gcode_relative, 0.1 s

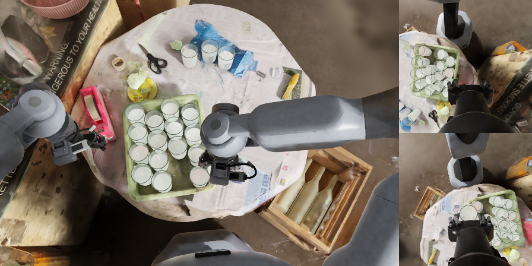R 331 -56 192, 0 0 -100, 17 98 -1, 70. L 404 314 211, 0 0 -100, -25 97 0, 77. Camera 130 19 1038, 35 -3 -94, -10 -100 0

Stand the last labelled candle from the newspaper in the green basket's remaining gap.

T1 G91 G1 X8.3 Y24.7 Z-1.2 A-0.3 B0.0 C3.4 S51.9
T2 G91 G1 X0.0 Y0.0 Z0.0 A0.0 B0.0 C0.0 S76.6
